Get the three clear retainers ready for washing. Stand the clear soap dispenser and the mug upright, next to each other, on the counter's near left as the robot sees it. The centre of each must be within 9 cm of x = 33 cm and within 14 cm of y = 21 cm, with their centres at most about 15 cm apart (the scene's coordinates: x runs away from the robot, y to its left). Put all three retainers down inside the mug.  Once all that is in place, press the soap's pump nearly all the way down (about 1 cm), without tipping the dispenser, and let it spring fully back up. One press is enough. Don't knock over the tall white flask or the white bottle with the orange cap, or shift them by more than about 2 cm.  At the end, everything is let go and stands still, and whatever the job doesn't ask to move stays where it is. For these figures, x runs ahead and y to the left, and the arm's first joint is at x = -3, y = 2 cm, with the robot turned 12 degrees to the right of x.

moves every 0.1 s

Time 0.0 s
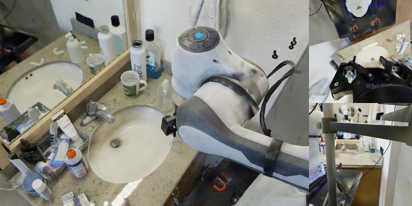C551 R527647346505599515414512451088e613578256

R494505511500499500500
R488510521500497500500
R482514532499496499495
R480517540499495498495
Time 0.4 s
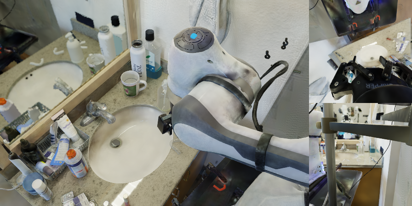C551 R524650350504599516415512449085e610575259

R479517545498494498494
R478516546498494497500
R477516547498494497495
R477515547499494497500
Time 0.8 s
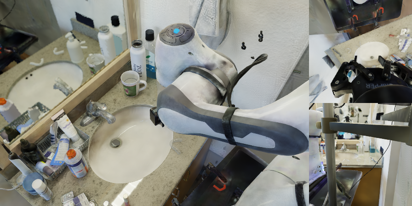C551 R518656361505599514417512445079e599565269

R476515547499494498495
R477515547499494498500
R477516547499493498500
R477516547499493498500
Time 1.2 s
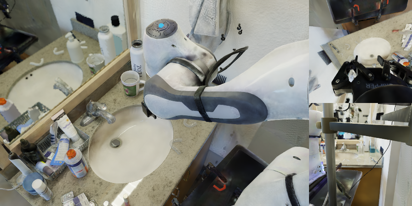C551 R511661373505599514420512441076e588559282

R477516547499493498495
R477516547499494498495
R477516548499494498493
R477516548499493498500
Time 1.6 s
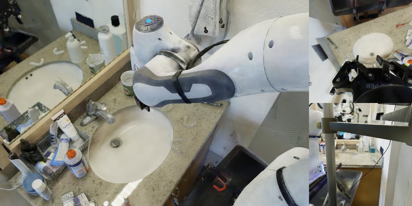C551 R505666384505599512423512437069e578557295

R476516548500493498495
R476516548500493498500
R476517548500493499495
R477517548500493499500
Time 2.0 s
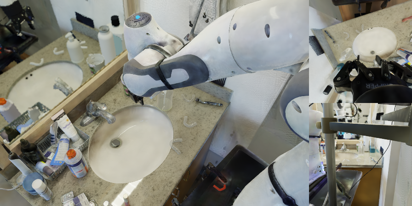C551 R498671395505599512427512433063e569557307

R477517548500493499500
R477516548500493498500
R476516548500493498495
R476516549500494498495
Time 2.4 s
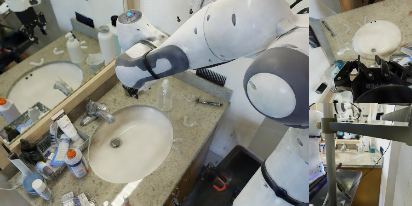C551 R491676407506599511430512429059e561561319

R476517549500494499494
R477517548500493498500
R478517548500493498500
R478516548500493498500
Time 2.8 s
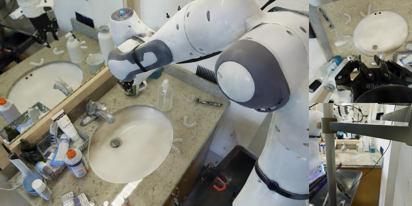C551 R484681418505599511434511426055e554567330

R478516547500493498495
R478516547499493497495
R479516546499494497493
R479516546499494497500
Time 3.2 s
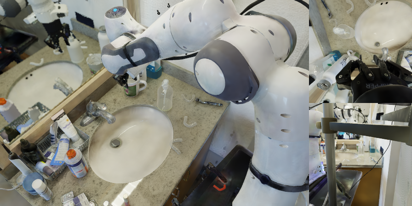C551 R478686430505599510437511423048e547575339

R479516547499493497495
R480516546499493497500
R485511536500495498500
R488513531500496498500
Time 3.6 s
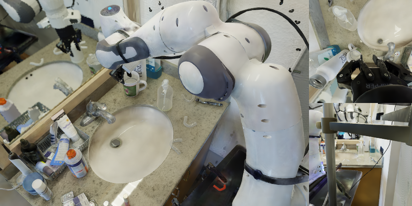C551 R472691440505599510441511420044e541584348

R492513526500496498500
R494513524500496498500
R496511521500496498500
R499510517500497498500
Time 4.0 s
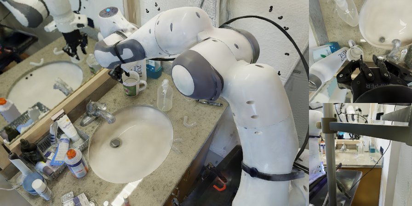C551 R469696445505599510443511419044e539590352

R500509514500498498500
R502508511500498498500
R502507510500498498500
R503506509501498498500
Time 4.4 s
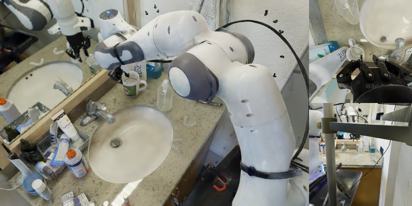C551 R469700447505599509443510419044e538593354

R503506509501498498500
R503505509501498498500
R503502508
R503500508
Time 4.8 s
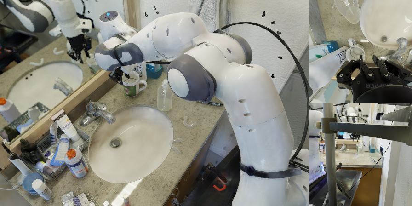C551 R469702448506599509443511419044e537595355

R503498507
R504497506
R504497505
R504498505
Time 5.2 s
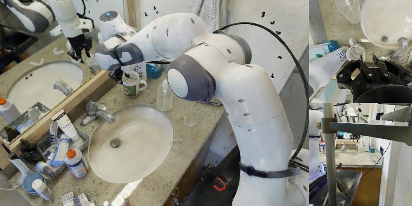C551 R469701449506599510443511418044e537595355

R503498504
R502499502
hold
hold
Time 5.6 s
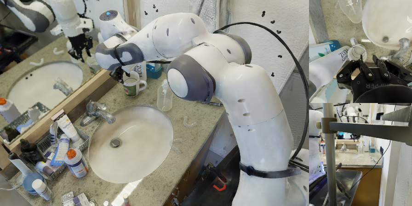C551 R469701450507599510444512418044e537596355

hold
hold
R498509504
R495517508
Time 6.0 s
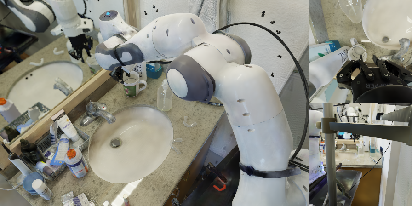C551 R469702450507599510444512418044e537596356

R495517508
R496520507
R497519505
R497518504
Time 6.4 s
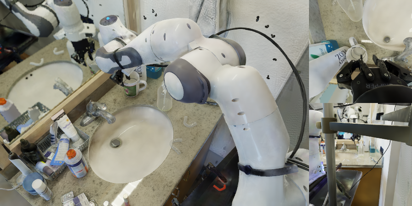C551 R469708451508599509444512418044e535601357

R497514503
R497512504
R497510504
R497509504
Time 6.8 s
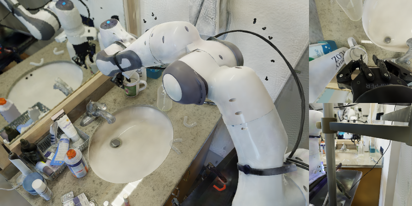C551 R469712451508599508445511418044e535603358

R496510504
R496510504
R496508504
R496505504
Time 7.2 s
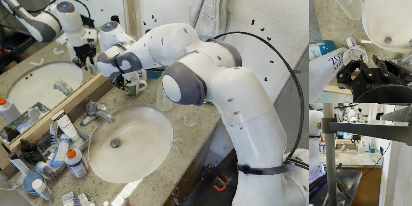C551 R469714451508599508445511417044e534604359

R497502504
R497501503
R498500502
hold
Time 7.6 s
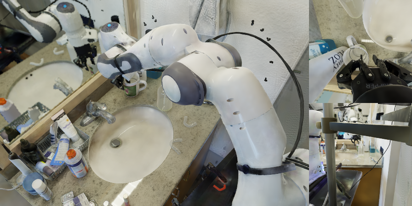C551 R468714452507599510445512418044e534605359

hold
hold
R500501498
R501501498
R501501498
R501500498
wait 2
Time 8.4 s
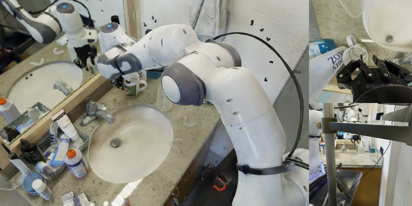C551 R468715452507599510445512418044e534605359

hold
hold
hold
hold
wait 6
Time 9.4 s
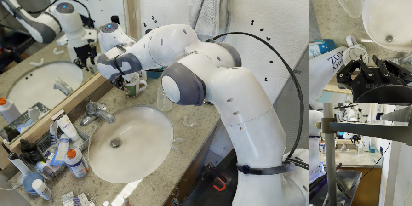C551 R468715452507599510444512418044e534604359

hold
hold
hold
hold
hold
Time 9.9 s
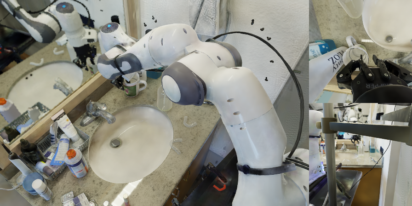C551 R468714452507599510444512418044e534604359

R500500500500500500460
R500500500500500500460
R500500500500500500460
R500500500500500500468
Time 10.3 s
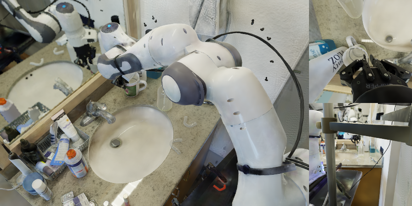C551 R468714452507599510444512418018e534604359

R500500500500500500478
R500500500500500500487
R499501500499500500494
R499501500499500500494
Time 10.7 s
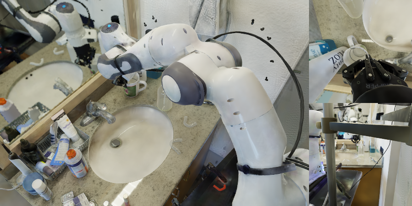C551 R469714452507599510444512418006e534604359

R499501500499500500494
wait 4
R499488495
R498475490
R500467480
R501459470
R506464458500499500494
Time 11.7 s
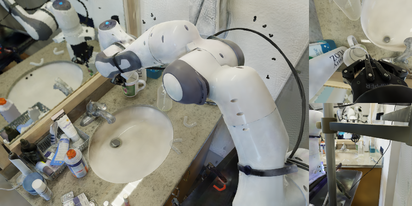C551 R468709448507599510445512417006e535599356

R510472450
R513481446501498500494
R515487446
R516489446502498501494
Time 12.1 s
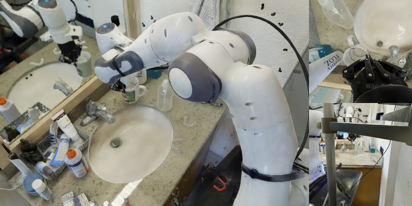C551 R469706434508599508446511416006e537589349

R517488447502498501494
R516487448503498502494
R515486450503498502494
R514486450504498502494
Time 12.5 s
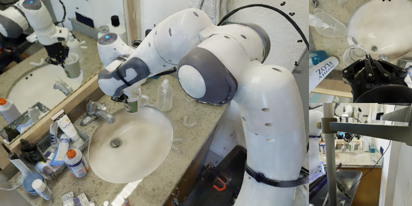C551 R473707419508599507447510416006e541580343

R514486450504498502494
R513486451504497502494
R513485451503497502494
R512485452503497502494
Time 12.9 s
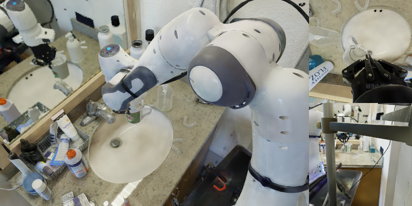C551 R476707404508599507449510414006e544573335

R512485453504498502494
R511485453504498502494
R511486453504498502494
R510485454504497503494
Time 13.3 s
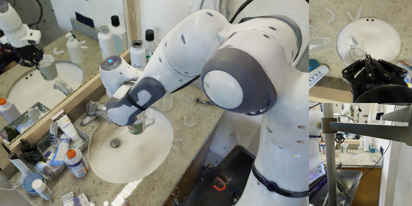C551 R480706389509599507451510414006e548568328

R510485454504497503494
R510485455504498503494
R509485455504498503494
R509485455504498503494
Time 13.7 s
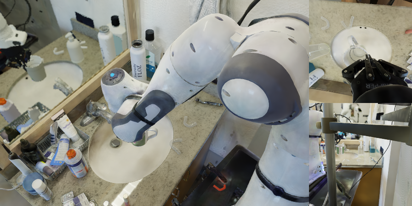C551 R483706375509599507452510413006e552564321

R508485456504497503494
R508485456504497503494
R507486456504497503494
R507486456504498504494
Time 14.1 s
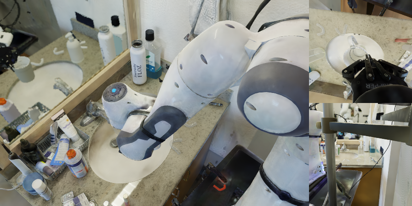C551 R486706360509599507455511412006e556561314

R507486456504498504494
R506486456503498504494
R506485456503498504494
R505485455503499504494
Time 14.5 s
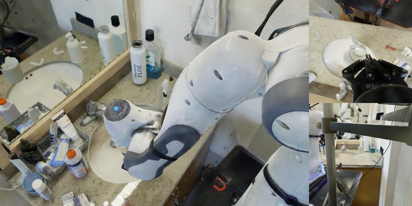C551 R490706346510599509457512411006e560559307

R504485455503499505494
R504486454502499505494
R504486455502499505494
R504488455502498505494
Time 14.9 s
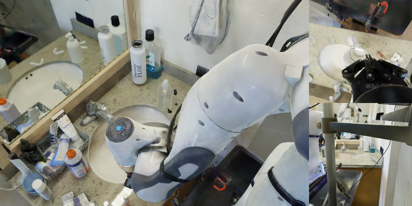C551 R493706332510599509458512410006e565557301

R503490458502498505494
R500490470502499505494
R498496477502500505494
R496500483502500505494
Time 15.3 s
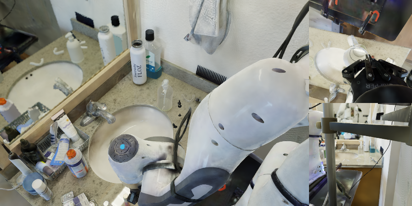C551 R496706322509599509460512409006e568557296

R494501488502500505494
R492504491502500504494
R491506494501500504494
R489508496501499504494
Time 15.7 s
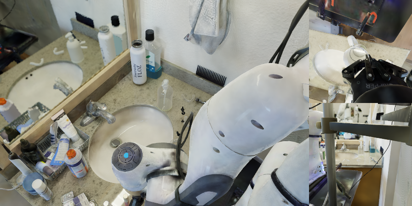C551 R497709319508599510459513410006e568557296

R489507498501499504494
R489507500501499503494
R489506501501499503494
R488506502501500503494
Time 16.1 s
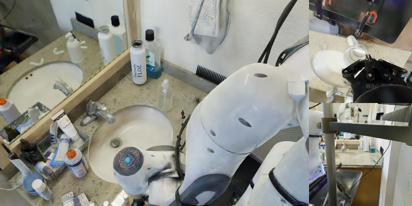C551 R497712318508599510460513409006e564557298

R487506502501500504494
R487505502501500504494
R487502502501499504494
R487500502501499503494
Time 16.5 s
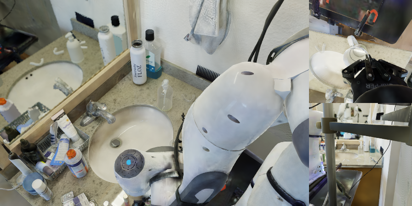C551 R497714318508599510459513410006e562558300

R486497502501499503524
R486496502501499503524
R486496502501500503523
R487496502501500503514
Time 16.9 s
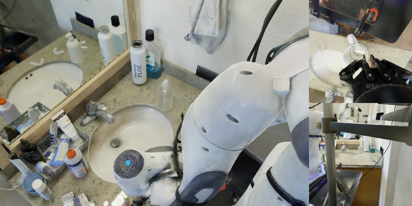C551 R496714318507599511459513410028e562558300

R490498502500500503505
R494499501
R497500500
hold
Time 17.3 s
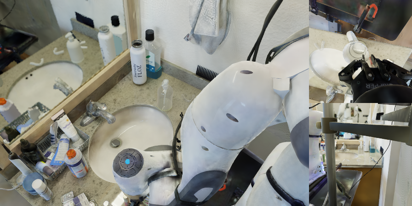C551 R494713319505599511459512410030e562558300

hold
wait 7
R500486500
R500473500
R501459502
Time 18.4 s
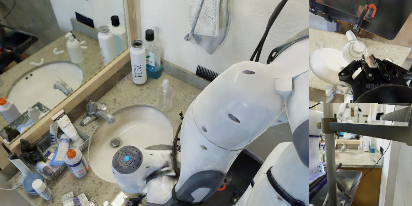C551 R493712318505599509458510410030e563558299

R503448502
R507450514502494499500
R511457525501490499500
R515469535500487499500
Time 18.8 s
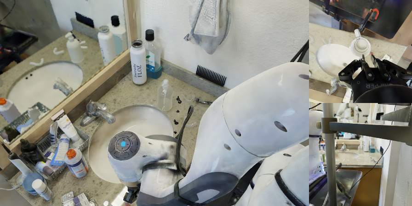C551 R493700324505599511464512408030e574557293

R516479540498485499500
R516485541498484498505
R517488543498484498505
R516488545499484497505
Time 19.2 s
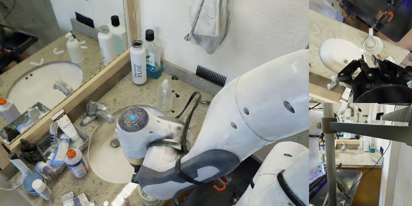C551 R496696337503599509478510403035e577557294

R515487547499483497500
R513487547499483497500
R513488547499483497500
R512490546499483497500
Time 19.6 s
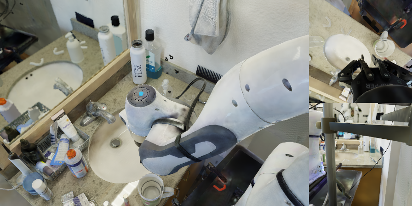C551 R499693351502600509494510401036e578556296

R512492546498483496500
R511493546498483496505
R511493547498483496505
R511493548498483496505
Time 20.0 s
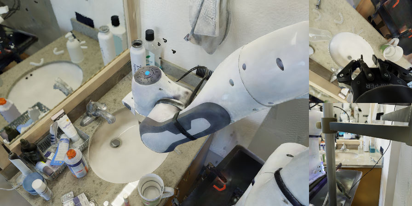C551 R502690365502600509510509401041e577556300

R511493548498483496500
R511493548498483496500
R510493547498483496500
R510493547498483496500
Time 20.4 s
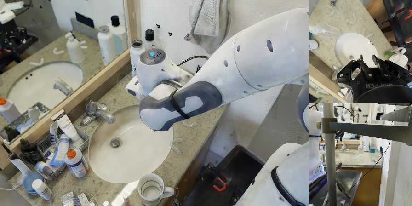C551 R505688379502600508526507404042e574557305

R510493547498483496500
R510494547497483496505
R509494547497483496505
R508494546497483497505
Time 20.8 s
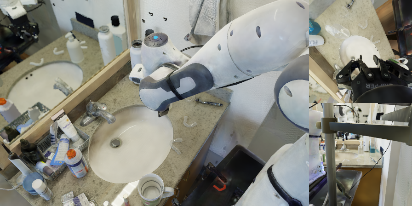C551 R508686394503600509542506410048e570558311

R507494546496483497500
R506494545496484498500
R506494545496484498500
R506494545496484498500
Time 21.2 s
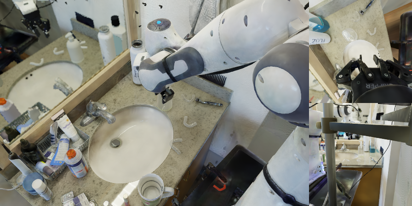C551 R511684408504600508557504418048e566559317

R506494545496484498500
R505496546496485498505
R504498545496487498505
R502500532496491499500
